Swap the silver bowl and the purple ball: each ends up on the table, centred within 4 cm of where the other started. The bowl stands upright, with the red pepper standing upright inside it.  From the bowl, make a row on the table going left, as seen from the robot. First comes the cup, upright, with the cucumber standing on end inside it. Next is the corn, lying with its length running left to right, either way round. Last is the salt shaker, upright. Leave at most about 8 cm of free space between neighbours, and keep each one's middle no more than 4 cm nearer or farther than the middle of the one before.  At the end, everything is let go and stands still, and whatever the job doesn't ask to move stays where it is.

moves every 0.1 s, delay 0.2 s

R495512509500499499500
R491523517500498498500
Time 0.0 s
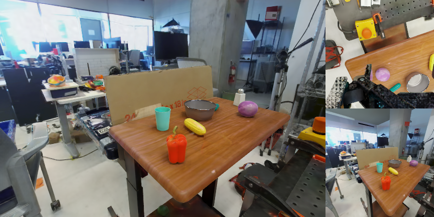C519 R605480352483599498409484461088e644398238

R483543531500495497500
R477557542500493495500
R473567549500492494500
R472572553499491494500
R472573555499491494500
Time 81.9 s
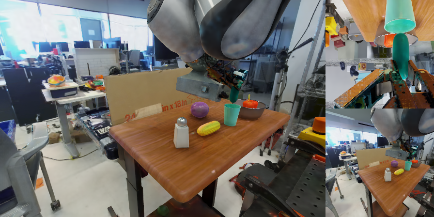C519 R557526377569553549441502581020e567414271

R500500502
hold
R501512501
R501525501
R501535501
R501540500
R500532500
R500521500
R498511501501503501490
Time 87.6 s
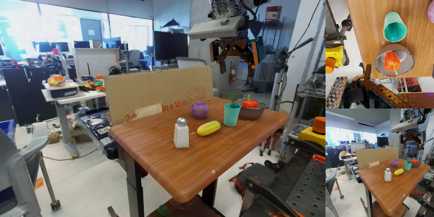C519 R557518377533592523442501581088e599397281

R499498501
hold
hold
hold
hold
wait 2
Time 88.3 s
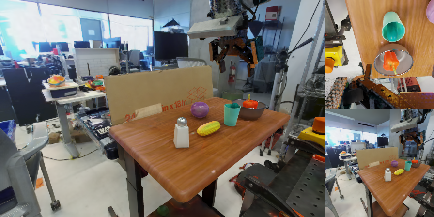C519 R556518377532592523442500581088e599397281

hold
hold
hold
hold
hold
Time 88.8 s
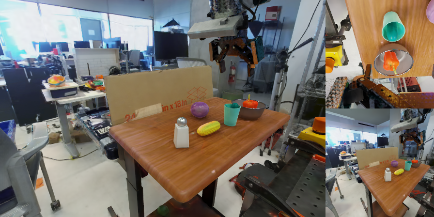C519 R556518377532592523442501581088e599397281

done
